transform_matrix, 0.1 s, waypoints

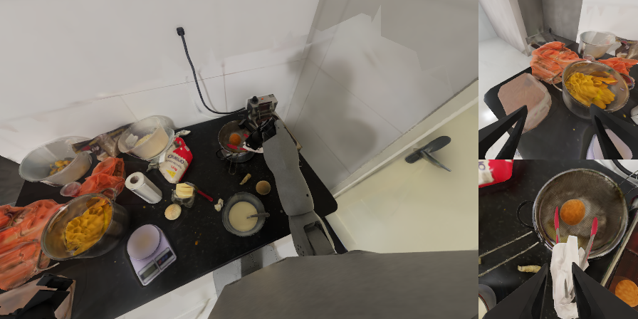R 628 -187 216, 46 21 -86, 54 -84 9, 35. L 292 588 285, 64 64 -42, 71 -71 0, 89. Base. Head -20 58. Camera 178 36 834, 51 -19 -84, -34 -94 0
right matrix: 0.705 0.537 0.464 0.628 0.503 -0.839 0.207 -0.187 0.501 0.087 -0.861 0.216; gripper: 0.035
left matrix: 0.294 0.707 0.644 0.292 0.296 -0.707 0.642 0.588 0.909 0.002 -0.417 0.285; gripper: 0.089
base: 0.000 0.000 0.000
head: -0.348 1.005

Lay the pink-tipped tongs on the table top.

right matrix: 0.756 0.556 0.345 0.652 0.525 -0.830 0.187 -0.172 0.390 0.040 -0.920 0.196
left matrix: 0.291 0.706 0.645 0.292 0.292 -0.708 0.643 0.588 0.911 0.001 -0.413 0.285
head: -0.348 1.006
